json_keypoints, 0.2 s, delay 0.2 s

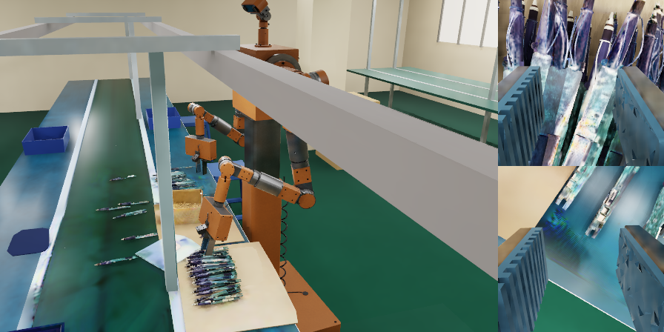R 196 -272 143, 0 1 -100, 53 -85 -1, 30. L 351 364 104, 27 1 -96, 8 -100 2, 30. Base. Camera 681 1628 878, -34 -88 -34, -93 36 0
{"right": {"points": [196.3, -273.0, 263.0, 183.5, -250.7, 143.2, 209.5, -292.8, 142.9]}, "left": {"points": [318.3, 362.9, 220.0, 352.9, 338.9, 104.9, 348.7, 388.2, 104.1]}, "base": [0.0, 0.0, 0.000]}

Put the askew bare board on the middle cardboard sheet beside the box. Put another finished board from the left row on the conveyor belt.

{"right": {"points": [199.8, -349.4, 225.3, 194.6, -325.5, 105.2, 208.8, -373.3, 105.4]}, "left": {"points": [321.2, 473.8, 213.4, 358.7, 452.0, 98.7, 351.7, 502.1, 98.0]}, "base": [-0.1, 0.0, 0.000]}
